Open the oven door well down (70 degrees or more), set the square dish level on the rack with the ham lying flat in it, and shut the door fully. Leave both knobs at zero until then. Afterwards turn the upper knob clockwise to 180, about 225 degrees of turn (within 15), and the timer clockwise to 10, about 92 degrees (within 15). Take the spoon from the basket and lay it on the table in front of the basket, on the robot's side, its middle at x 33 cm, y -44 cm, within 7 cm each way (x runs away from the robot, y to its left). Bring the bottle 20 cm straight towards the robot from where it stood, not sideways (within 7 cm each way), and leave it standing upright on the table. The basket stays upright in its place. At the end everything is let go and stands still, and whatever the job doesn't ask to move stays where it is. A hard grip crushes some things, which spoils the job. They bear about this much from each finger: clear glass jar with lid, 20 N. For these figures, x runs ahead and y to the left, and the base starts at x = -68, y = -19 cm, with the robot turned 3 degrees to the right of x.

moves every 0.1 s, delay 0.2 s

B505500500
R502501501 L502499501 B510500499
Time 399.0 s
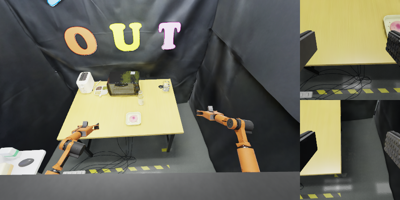C549 R597689392498568573600502501072e603645255 L398704373498568574600501503072e396648235 E500548

R502501501 L502499501 B515501499
B518501499
B520501499
B520501498
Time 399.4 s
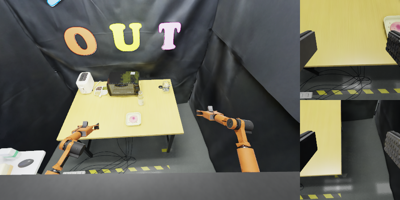C549 R596689393498568573600502501072e603645256 L398704374498568574600501503072e396648235 E500548

B520501498
B520502498
B520502498
B520502499
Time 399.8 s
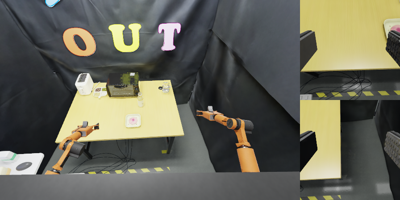C549 R598692395497568573600502502072e605648258 L399706375497568574600501503072e398650236 E500548

B520502499
B520502498
B519502498
B519502498
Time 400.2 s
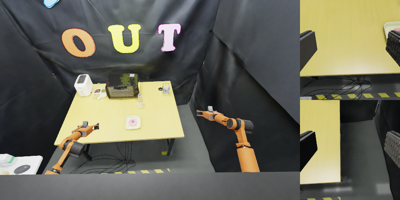C549 R589691391497568573600502502072e597647254 L391705371497568574600501503072e390649232 E500548

B519502498
B520502498
B520502499
B520502499
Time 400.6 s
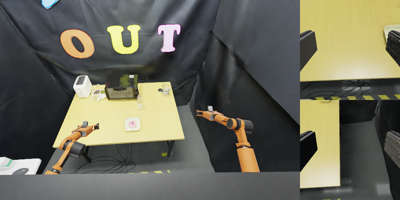C549 R595694388498568573600502501072e601650251 L396708370498568574600501502072e394652231 E500548

B520502498
B520502498
B520502498
B520502498
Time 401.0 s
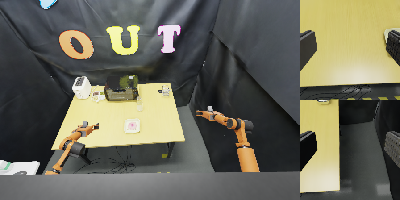C549 R595694395498568573600502501072e601650258 L396709376498568574600501503072e394652237 E500548

B520502499
B520501498
B520501498
B520502498
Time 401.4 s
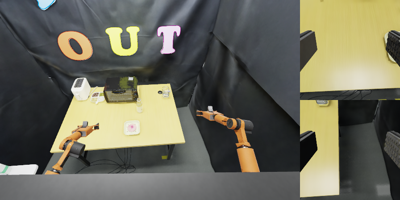C549 R598693395497568573600502502072e605648258 L399707375497568574600501503072e398651236 E500548

B520502498
B520502498
B519502499
B519502499
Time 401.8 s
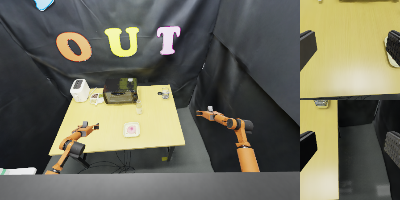C549 R596693394496568573600502503072e605649257 L398708372496568574600501504072e398652233 E500548

B519502498
B520502498
B520502498
B520502498
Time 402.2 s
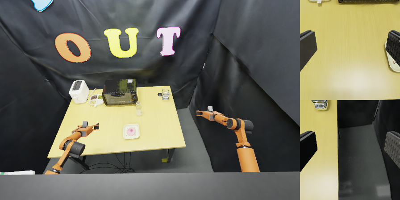C548 R597690394497568573600502503072e606646257 L399705373497568574600501504072e399649234 E500548

B520502498
B520501498
B520501498
B520502499
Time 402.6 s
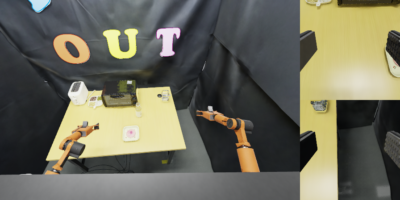C549 R593693391498568573600502501072e599649254 L394708373498568574600501502072e392652234 E500548

B520502499
B520502498
B520502498
B520502498
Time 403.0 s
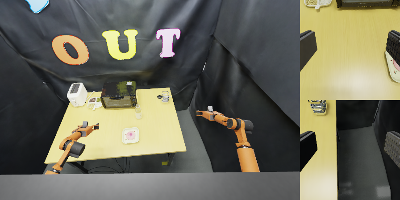C549 R594693394497568573600502503072e603649257 L396707372497568574600501504072e396651233 E500548

B520502498
B519502499
B519502499
B519502498
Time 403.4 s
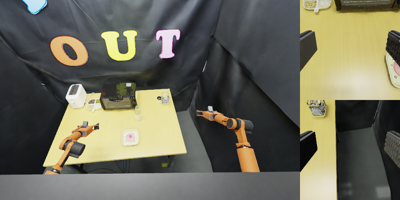C549 R598692390498568573600502501072e604648253 L399706373498568574600501502072e396650234 E500548

B520501498
B520501498
B520502498
B520502498
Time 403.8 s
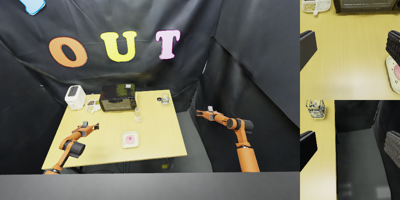C548 R598690392497568573600502502072e605646255 L399704372497568574600501503072e398648233 E500548

B520502498
B520502498
B520502498
B520502499
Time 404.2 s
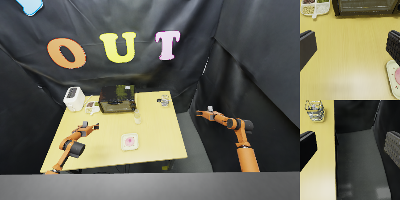C549 R598694394496568573600502503072e607650257 L400708372496568574600501504072e400652233 E500548

B520502499
B520501499
B520501498
B520501498
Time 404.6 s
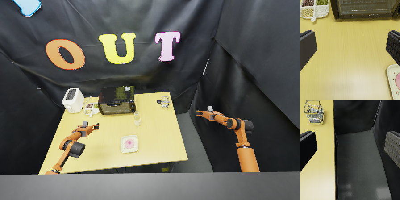C550 R596699393498568573600502501072e603655256 L398713374497568574600501503072e396657235 E500548

B519501498
B519502498
B519502498
B520502498
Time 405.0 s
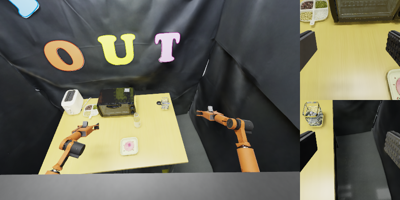C548 R596689394497568573600502502072e604645257 L397704373497568574600501504072e397648234 E500548

B520501498
B520501498
B520501499
B520501499
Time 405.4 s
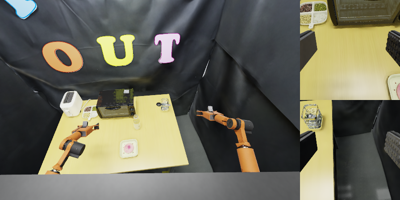C548 R595695394497568573600502502072e602651257 L397709375497568574600501503072e395653236 E500548

B520501499
B520501498
B520501498
B520501498
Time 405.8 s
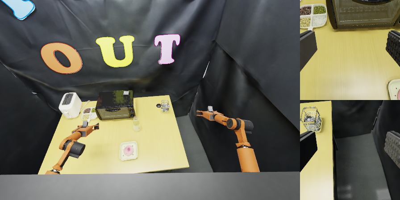C549 R596692395496568573600502503072e605648258 L398706373496568574600501504072e398650234 E500548

B520501498
B520501498
B520501498
B520501498
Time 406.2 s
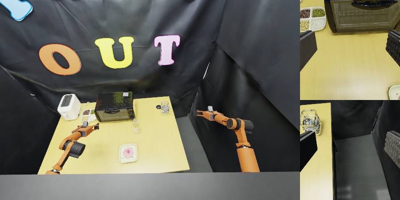C549 R594689393498568573600502501072e600644256 L395703375498568574600501502072e393647236 E500548

B519501498
B519501499
B519501499
B520501499
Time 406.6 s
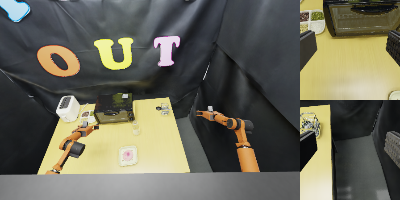C548 R595691394498568573600502501072e601647257 L396706376498568574600501502072e394650237 E500548

B520501498
B520501498
B520501498
B520501498
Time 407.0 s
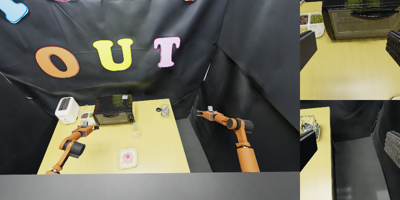C549 R596692390498568573600502501072e602648253 L397706372498568574600501502072e395650233 E500548

B520501498
B520501498
B520501498
B520500498
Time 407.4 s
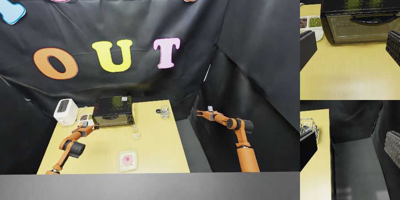C548 R595687396498568573600502501072e601643259 L397702379498568574600501502072e394645240 E500548

B520500499
B520500499
B520500498
B520500498
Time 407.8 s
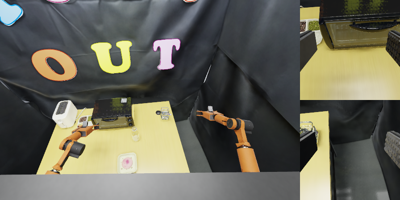C549 R595692388497568573600502502072e602648251 L396707369497568574600501503072e395651230 E500548

B520500498
B520500498
B520500498
B519500499
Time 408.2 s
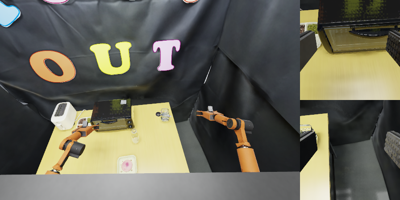C549 R596693392497568573600502502072e605649256 L398707371497568574600501504072e398651232 E500548

B519500499
B520500498
B520500498
B520500498
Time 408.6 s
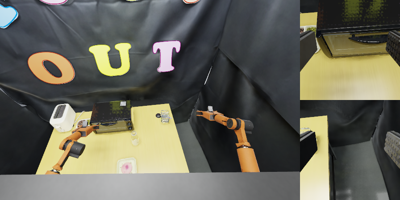C549 R595694392498568573600502501072e601650255 L397708375498568574600501502072e394652236 E500548

B520500498
B520500498
B520500498
B520500498
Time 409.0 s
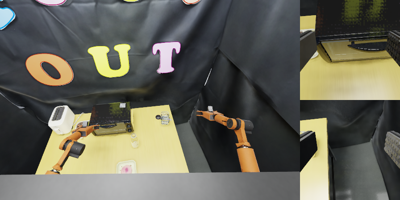C548 R596692393498568573600502500072e602647256 L398706376498568574600501502072e395650237 E500548

B515499499
B510499500
B505499500
hold
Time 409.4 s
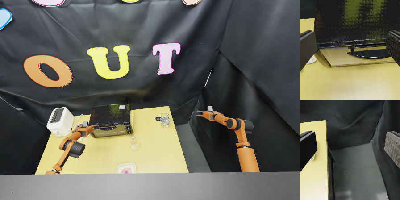C549 R593694393497568573600502502072e601649255 L395708373497568574600501503072e393652234 E500548

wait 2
L500501499500501501500e499500500
L501505497498503505500e497500501
L502510495496505511500e494500504
L501513493496508517500e492499504
L501514492496510521500e490499505
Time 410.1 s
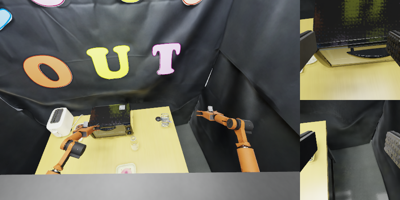C549 R593694392497568573600502502072e601649255 L396709372496569572600506500072e393652234 E500548

L501512492496511524500e489499507
L499507493497513528500e487498507
L500501495499514530500e487498508
L501495496501514531500e487498508
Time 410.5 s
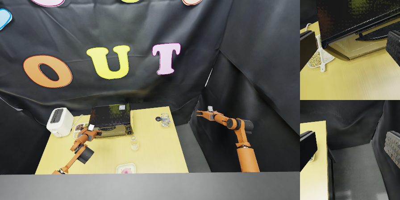C549 R593694392497568573600502502072e601649255 L396715368483570569591538484072e388651237 E500548

L506488498503515531500e487497508
L510481500505515530500e487497507
L515477499507515528500e488497507
L520475498509515525500e488497505
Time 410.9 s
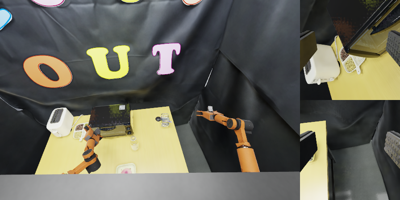C549 R593694392497568573600502502072e601649255 L398712367469557576559574468072e383650240 E500548

L524475496510515522500e489497505
L525478495509513519500e491497505
L524481494508511515500e494498504
L519485494506508510500e495499502
